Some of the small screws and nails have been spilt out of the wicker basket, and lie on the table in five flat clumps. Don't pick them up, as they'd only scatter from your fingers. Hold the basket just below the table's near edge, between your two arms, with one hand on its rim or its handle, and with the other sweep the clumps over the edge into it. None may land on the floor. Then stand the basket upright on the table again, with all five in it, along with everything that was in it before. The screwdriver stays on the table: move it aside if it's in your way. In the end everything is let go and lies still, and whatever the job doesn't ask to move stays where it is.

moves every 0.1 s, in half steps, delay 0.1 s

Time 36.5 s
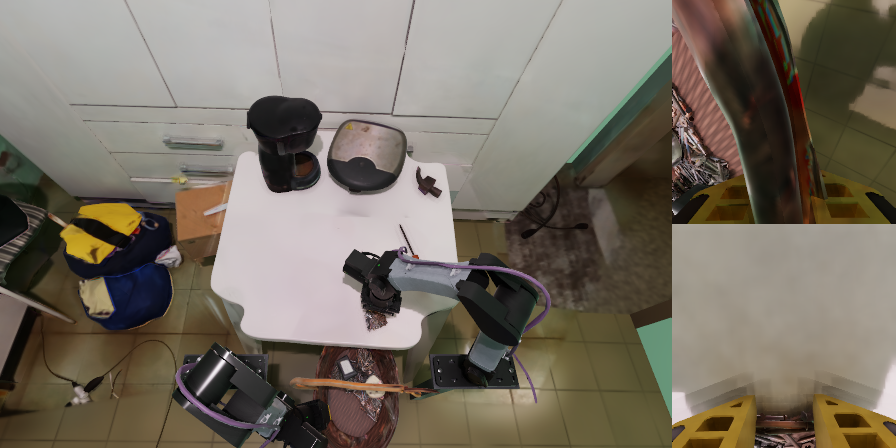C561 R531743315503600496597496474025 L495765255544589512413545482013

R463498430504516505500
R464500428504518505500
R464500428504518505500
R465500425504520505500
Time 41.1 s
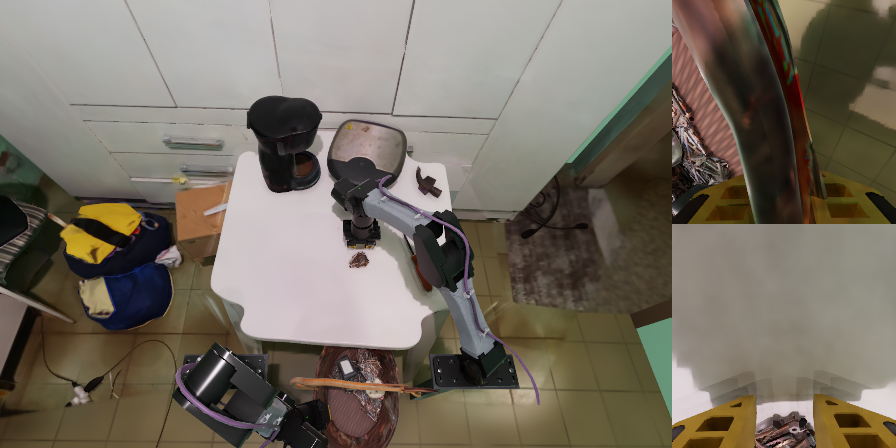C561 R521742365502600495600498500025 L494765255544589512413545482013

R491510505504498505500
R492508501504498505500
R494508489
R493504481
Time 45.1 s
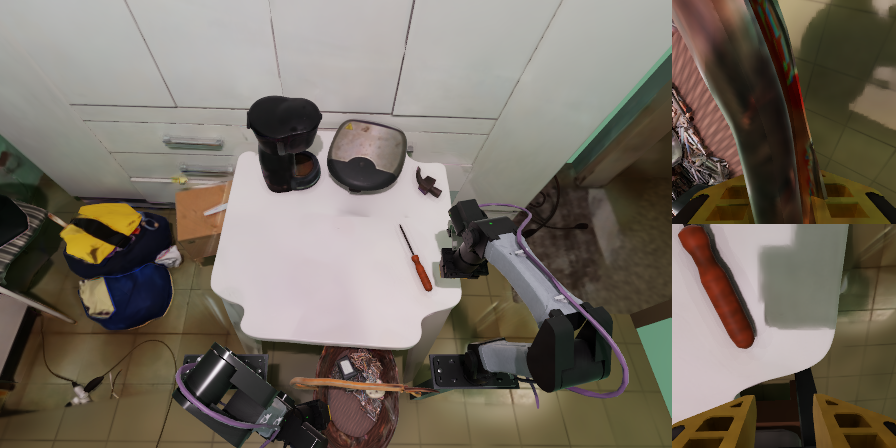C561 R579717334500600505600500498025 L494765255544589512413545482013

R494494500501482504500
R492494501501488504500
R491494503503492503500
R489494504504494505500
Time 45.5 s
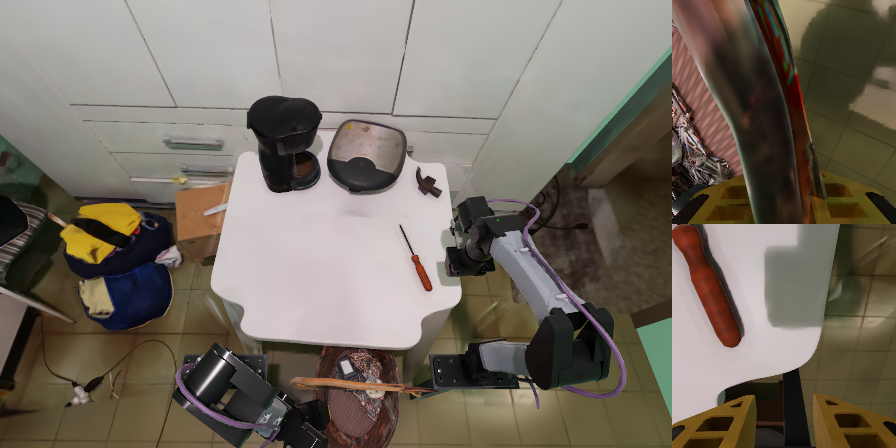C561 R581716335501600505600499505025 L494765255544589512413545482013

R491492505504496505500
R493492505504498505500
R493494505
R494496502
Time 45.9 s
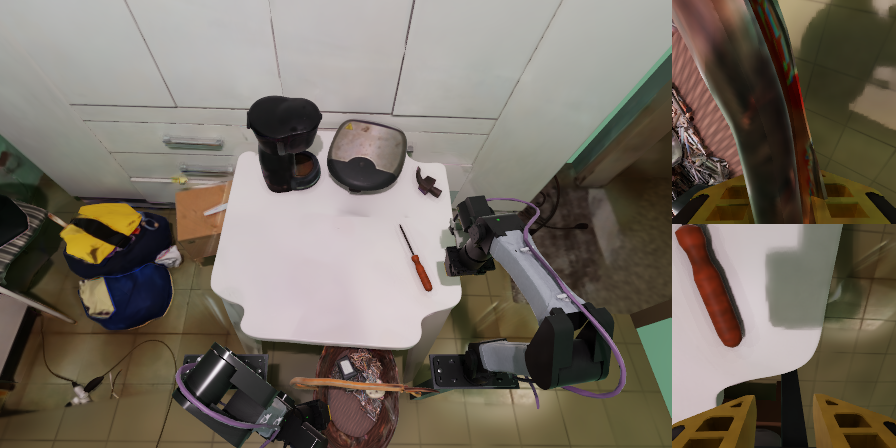C561 R581716335500600505600499507025 L494765255544589512413545482013

R496496501
R498496501
hold
hold
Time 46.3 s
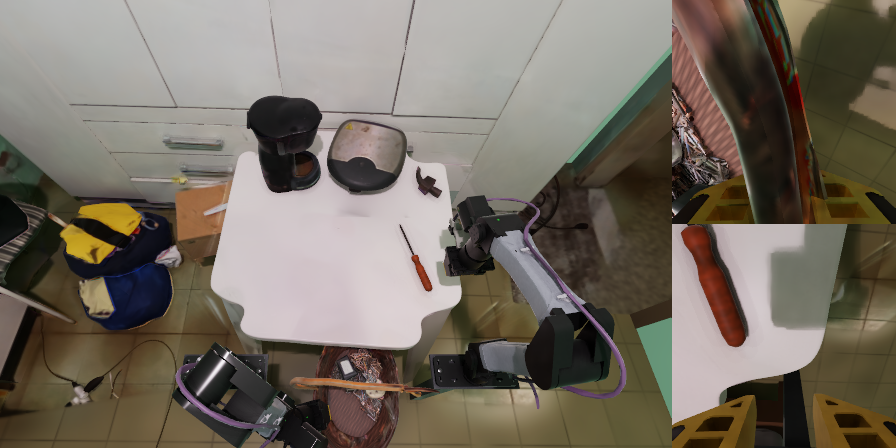C561 R580716335499600505600501507025 L494765255544589512413545482013

hold
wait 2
L498500484
L497500467
L497500436
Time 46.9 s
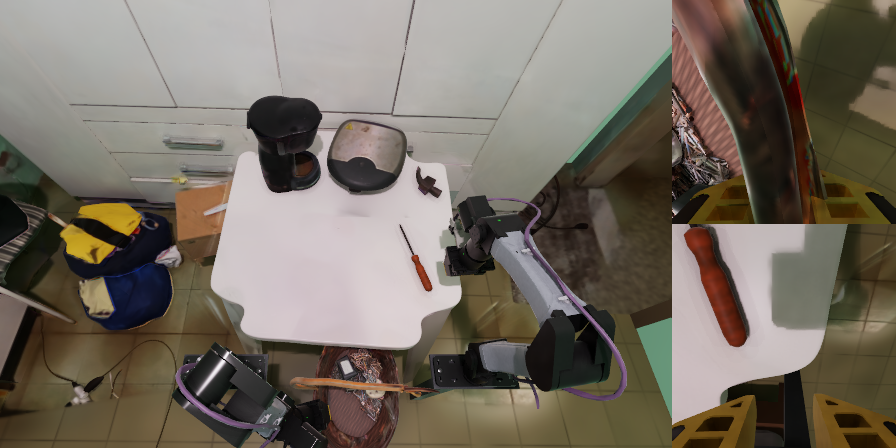C561 R580715335499600506600501507025 L494765254545589512413546483013

L494502409501498502490
L492496405
L486490418503492503490
L481470458508488506490
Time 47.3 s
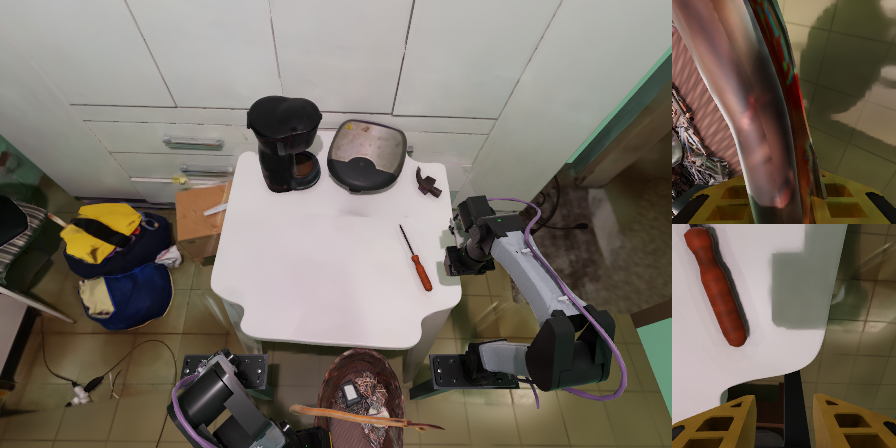C561 R580715335499600506600501507025 L496764237547588506413548485013

L477454495515484507490
L475424526518486510490
L479388537517486507490
L487358534514490504490
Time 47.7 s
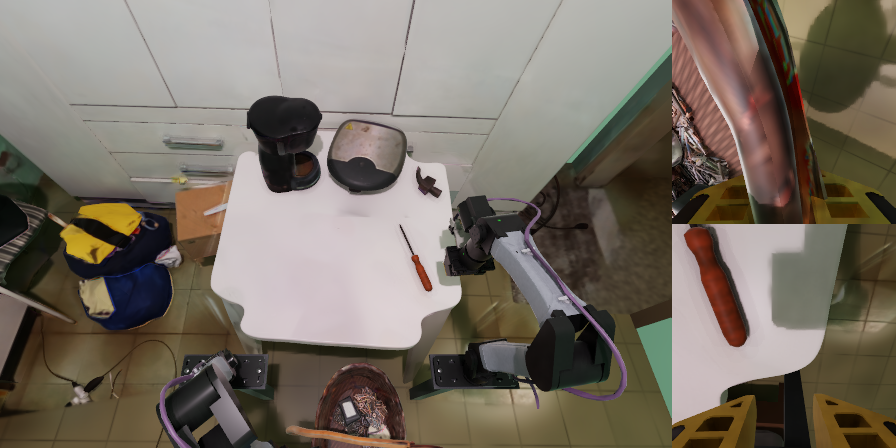C561 R580715335499600506600501507025 L494758230545589507413546483013

L492346526513492502490
L492360532514494504490
L484380544517494507490
L475416572518490510490
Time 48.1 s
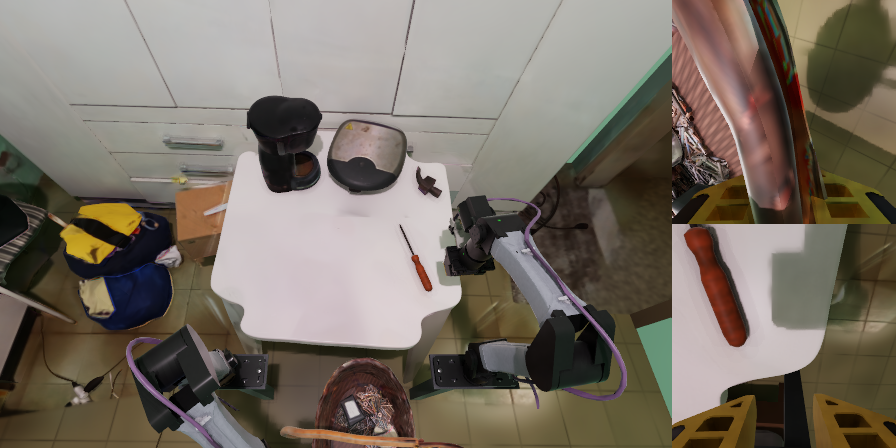C561 R580715335499600506600501507025 L497734228549587505415549480013

L471440593519486512490
L473462622518480510490
L475474640516476509490
L471488660514476510490
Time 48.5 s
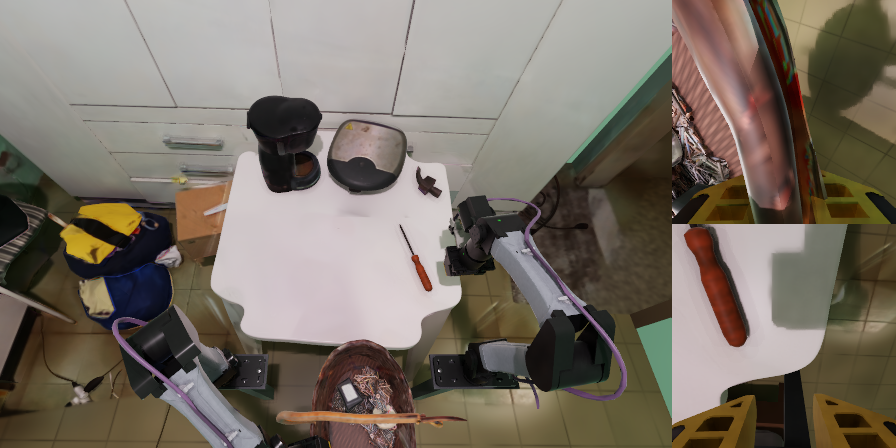C561 R580715335499600506600501507025 L497726240547587511417548472013

L465498671515476514490
L462502670513476514490
L464502657512480515490
L464502640507484513490
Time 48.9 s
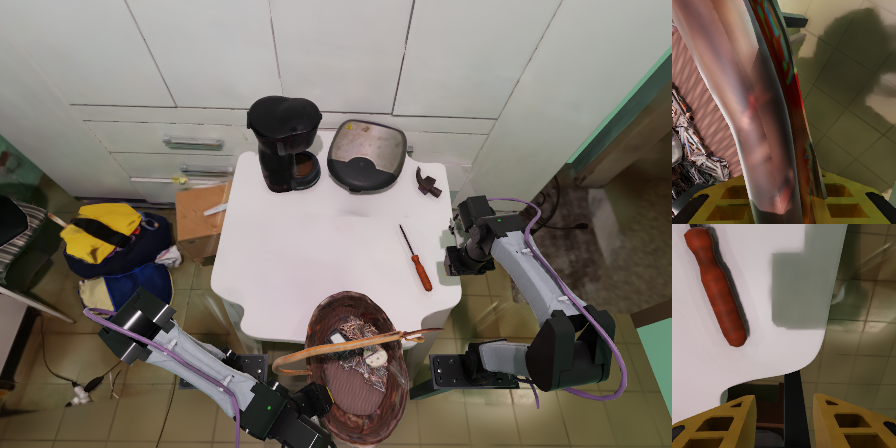C561 R580715335499600506600501507025 L495725268543587525424550458013

L465502624502488512490
L462504611498492511490
L463504600494496508490
L467504588493498505490
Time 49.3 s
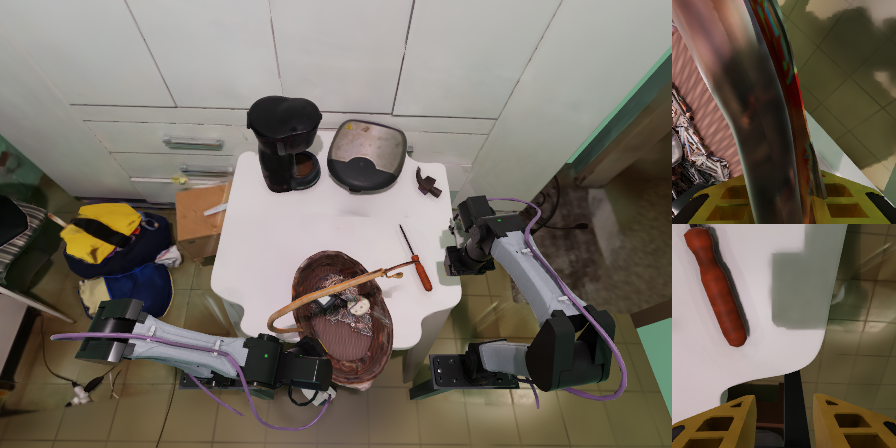C561 R580715335499600506600501507025 L490726292534588534430548447013

L473502581492498501490
L485498579490500497490
L497494582490500491490
L510494577492502484490
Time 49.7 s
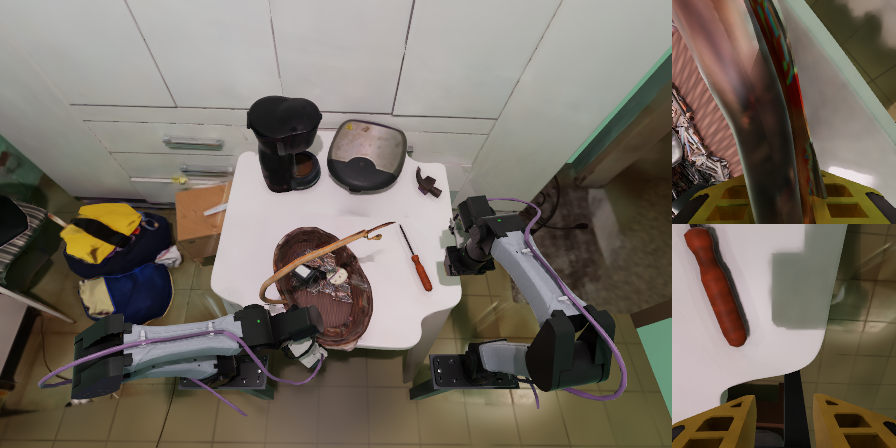C561 R580715335499600506600501507025 L480728309522590537433542438013

L524498570493504479490
L542514549493510475490
L555524531496512472490
L564522514497514467490
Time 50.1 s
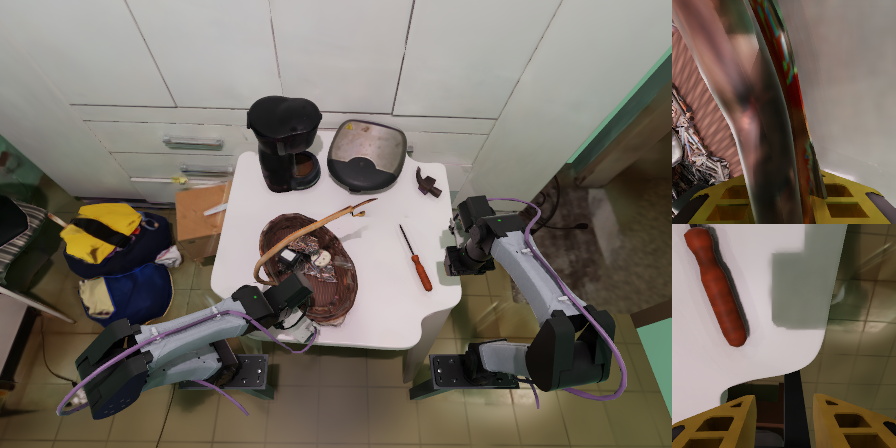C561 R580715335499600506600501507025 L475732320516591538436539433013

L560522502496516470490
L550514493491516475490
L545508489490514478490
L541504484488514479490
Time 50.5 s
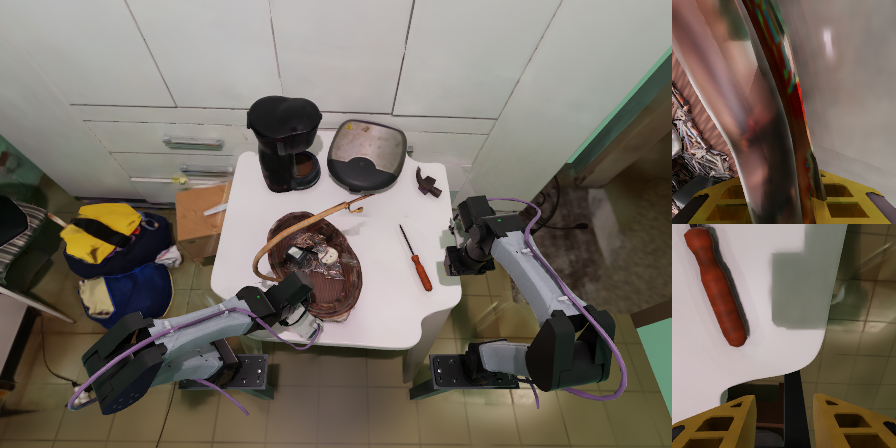C561 R580715335499600506600501507025 L478735322520589541437544436013

L538504482488514479490
L538504480487512481490
L538502480487512481490
L538502480487512481490
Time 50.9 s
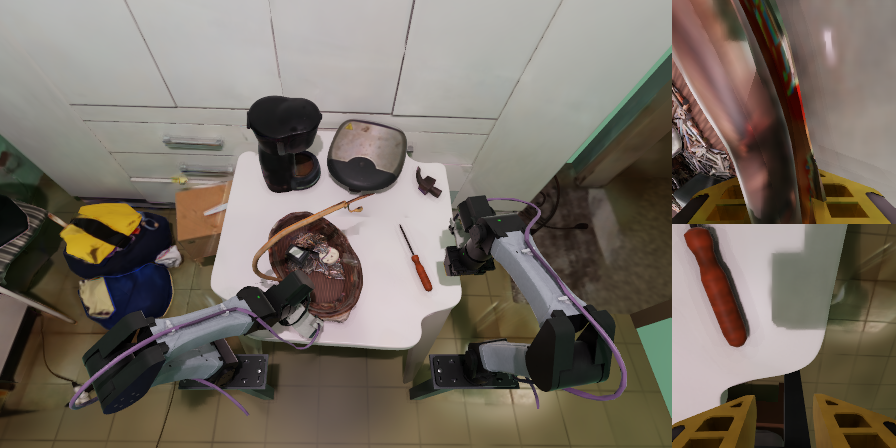C561 R580715335499600506600501507025 L478735323521589541437544436013

L536500481487512481490
L529498481488510483490
L526496484491508486490
L523496486492506488490
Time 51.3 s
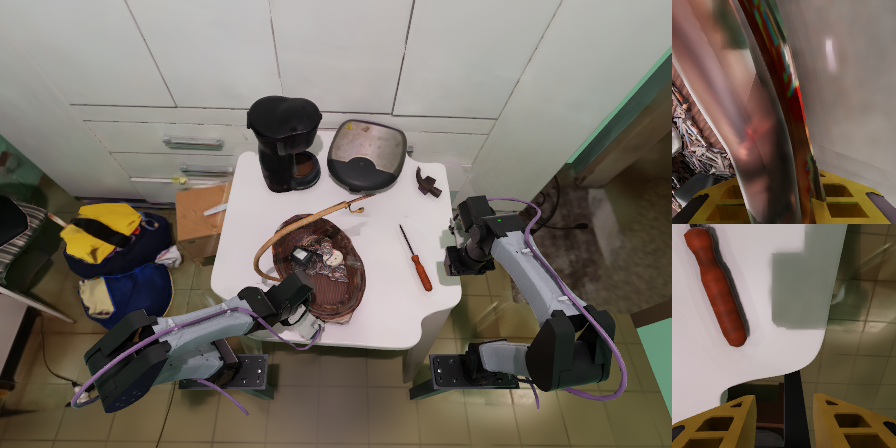C561 R580715335499600506600501507025 L480736322525589539437545437013

L521496486492506488490
L519496489492506490490
L518498490492504490490
L513498489493504492490
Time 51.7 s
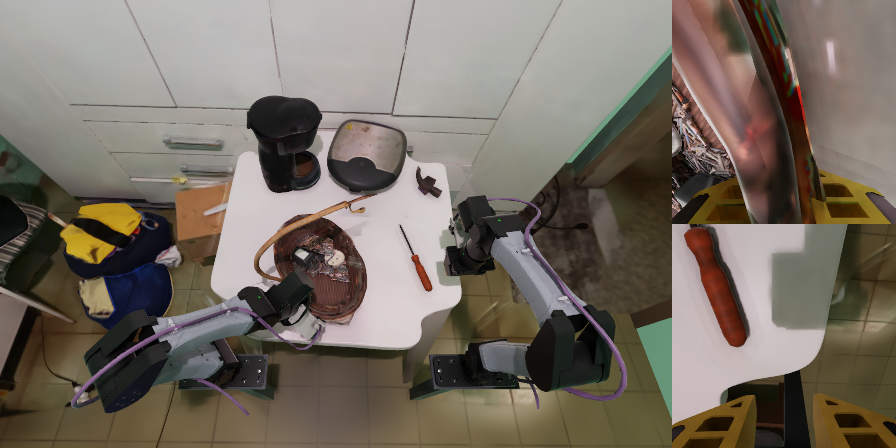C561 R580715335499600506600501507025 L480735322526589538437546438013

L511498490494504494490
L511498490494502494490
L509498490494502494490
L507500491494502496490
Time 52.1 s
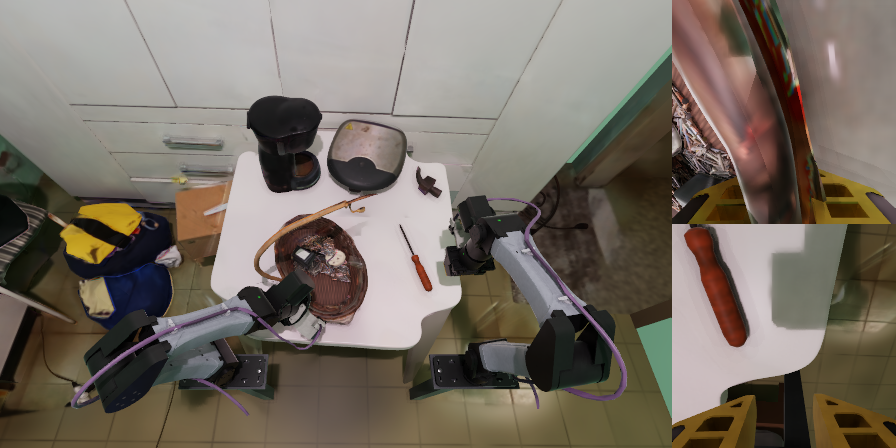C561 R580715335499600506600501507025 L481735322527588538437546437013

L506500492494502496490
L506500492495502498490
L504500492
L504500492
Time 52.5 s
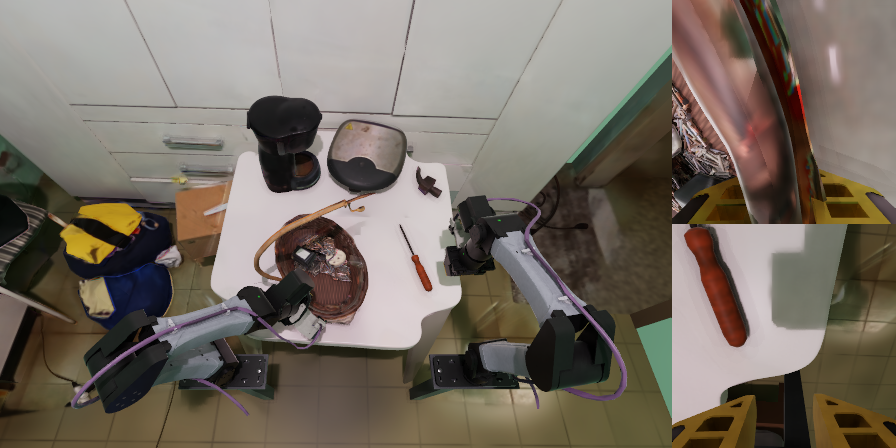C561 R580715335499600506600501507025 L481735322528588537438547437013

L502500493
L502500493
L500500494
L500500494
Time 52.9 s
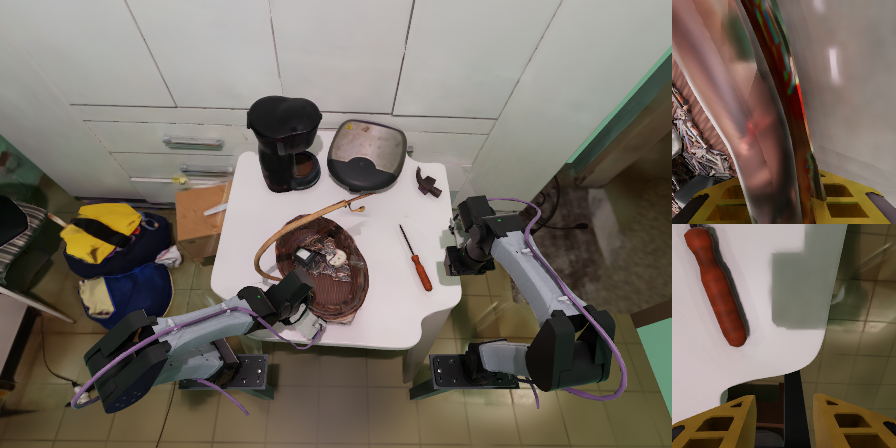C561 R580715335499600506600501507025 L482735322529588537438547437013

L498502494
L499502496
L497502497
L497502497
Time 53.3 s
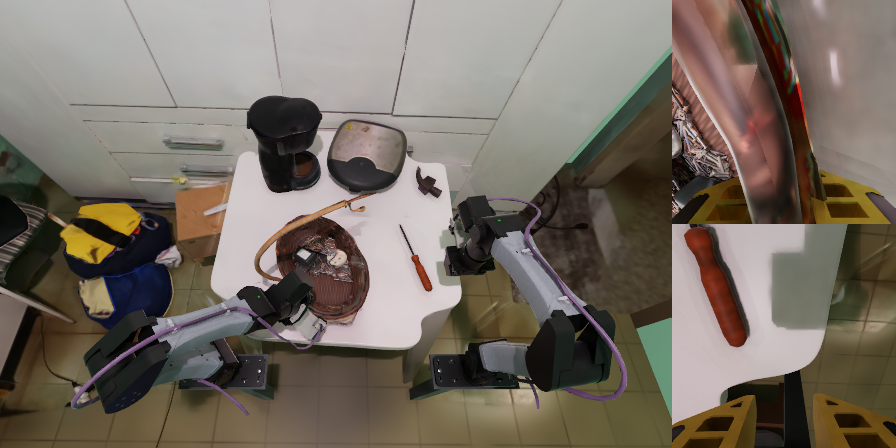C561 R580715335499600506600501507025 L482735321530588536438547437013

L497502497
L495502498
L495502498
L495502498499500503534
L495504498499500503534
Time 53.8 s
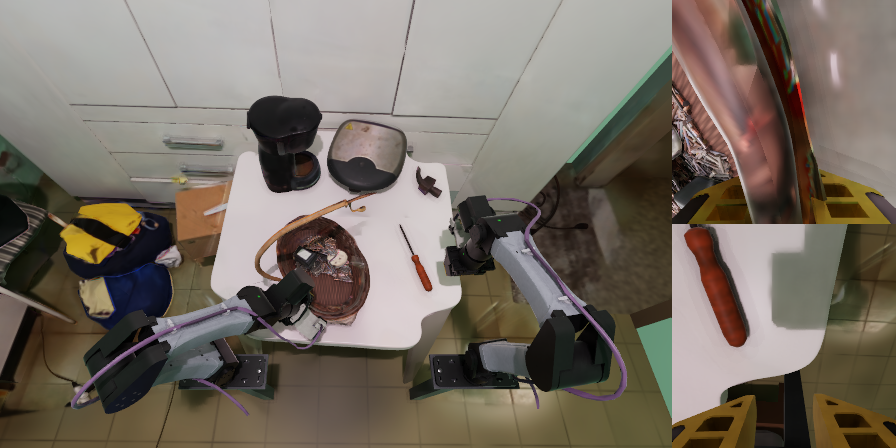C561 R580715335499600506600501507025 L483734321532588535438547437021

L488506502502498506525
L465526502502492516500
L461528503500492519500
L461528503500492519500
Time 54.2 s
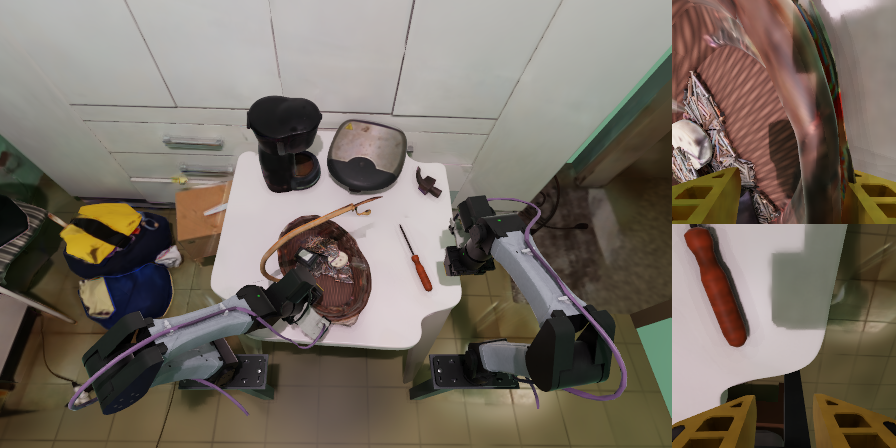C561 R580715335499600506600501507025 L487732321539586534439551439045

L456510494500492519500
L452492485500492517500
L445458464499494515500
L445428451498496513500
L455414427496496512500
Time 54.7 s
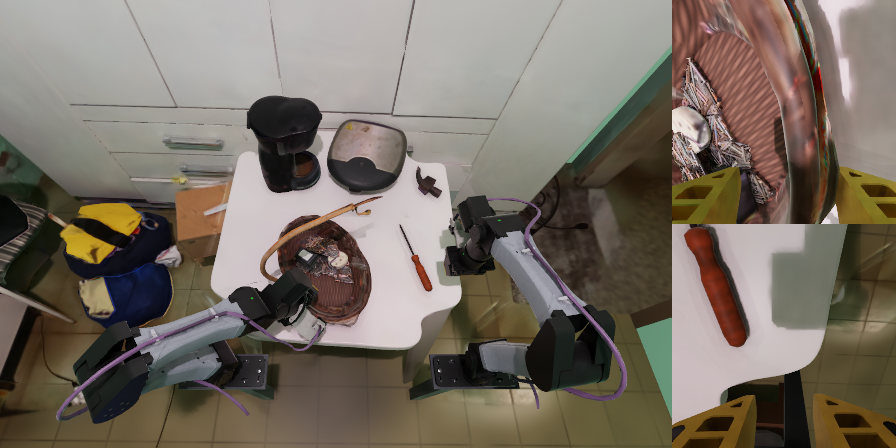C561 R580715335499600506600501507025 L483726318537585537439552440045

L463416411495494515500
L461448418490490518500
L454470440490484520500
L449494475494480519500
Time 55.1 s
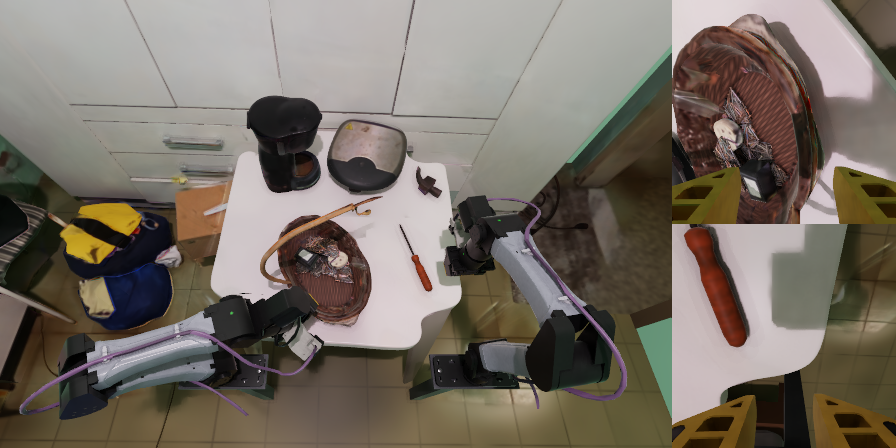C561 R580715335499600506600501507025 L484713306540585534436553444045

L455500492497482516500
L466500501500486513500
L475498502501490510500
L480496503501492508500
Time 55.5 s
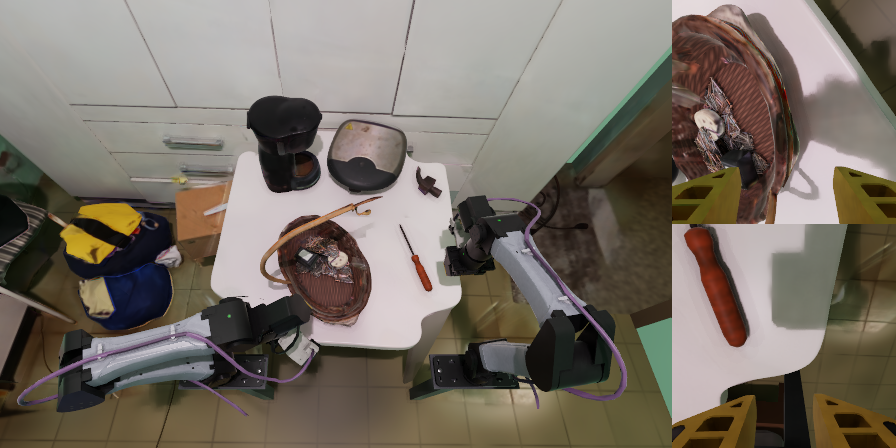C561 R580715335499600506600501507025 L481713304534588534437548439045

L482494502500492506500
L486496503502494506500
L490498501
L494500500
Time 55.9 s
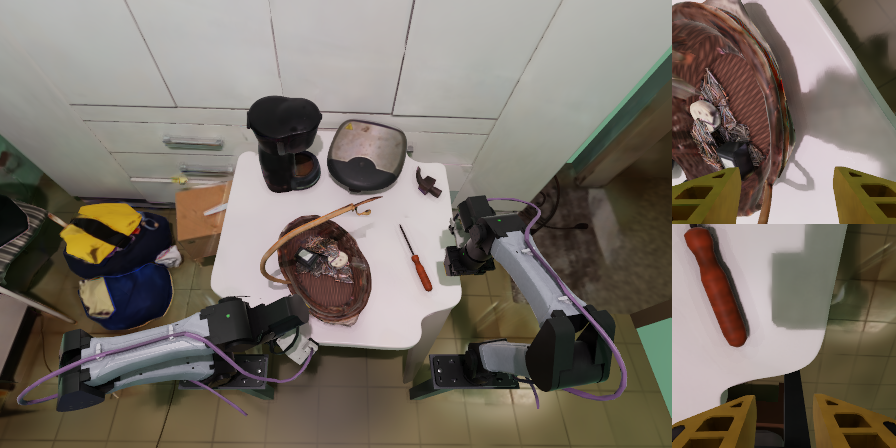C561 R580715335499600506600501507025 L479712304531588536438547437045

hold
hold
hold
hold
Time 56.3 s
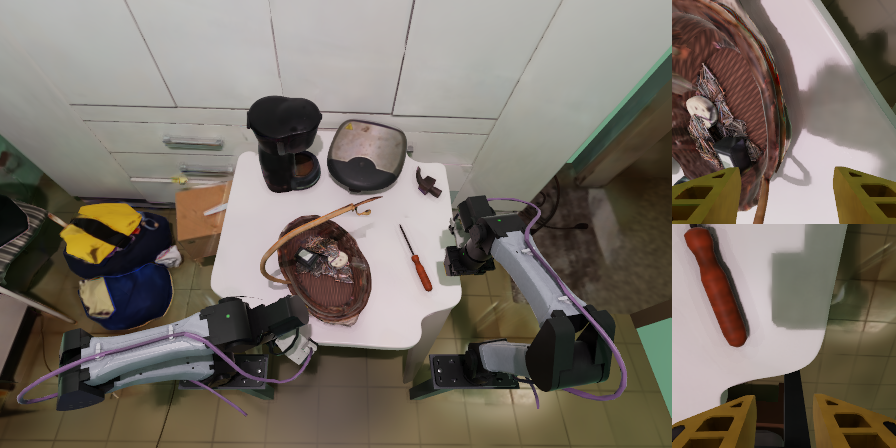C561 R580715335499600506600501507025 L478712304530588536438546437045

hold
hold
hold
hold
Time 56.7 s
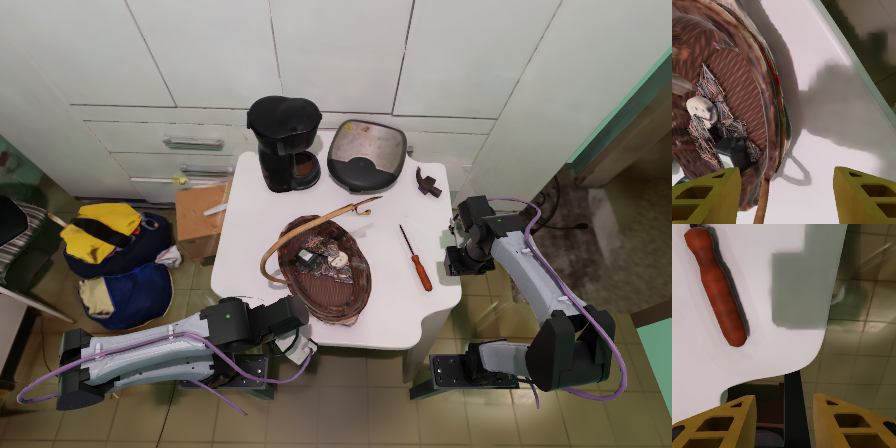C561 R580715335499600506600501507025 L478712304530588536438546437045

hold
hold
hold
hold
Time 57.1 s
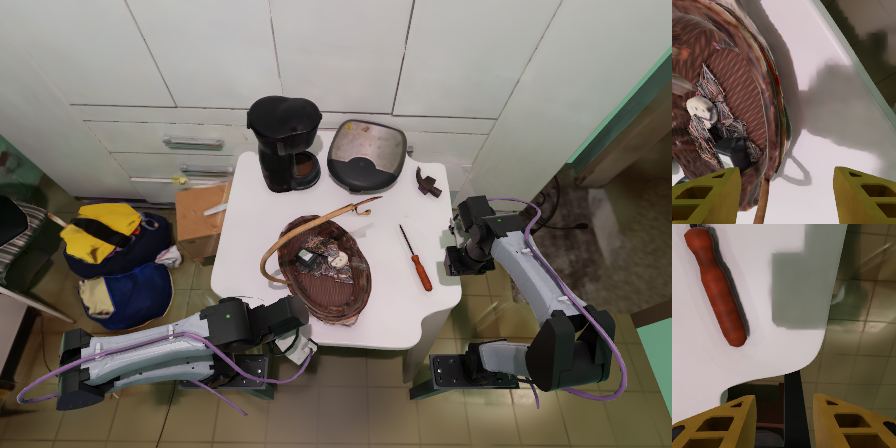C561 R580715335499600506600501507025 L478712304530588536438546437045

hold
hold
hold
hold
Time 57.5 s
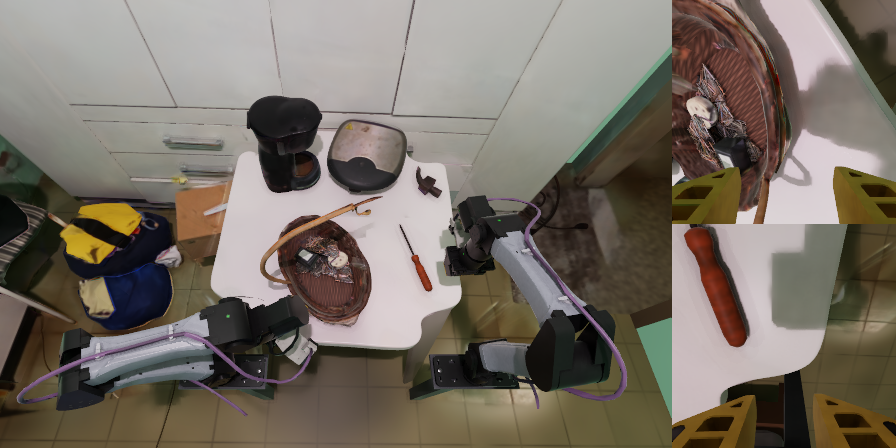C561 R580715335499600506600501507025 L478712304530588536438546437045

done
